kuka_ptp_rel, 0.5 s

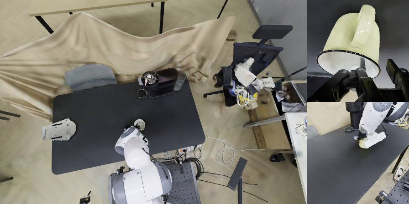R joints -11 22 18 -138 -121 155 129, 522 58 74, 55 -21 -81, 17 97 -14, 40. Camera 312 -68 1258, 31 -5 -95, -15 -99 0

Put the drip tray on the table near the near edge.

PTP_REL {A1 -0.77, A2 -2.41, A3 -0.84, A4 4.55, A5 22.33, A6 1.44, A7 -15.18}
GRIP(88.6)
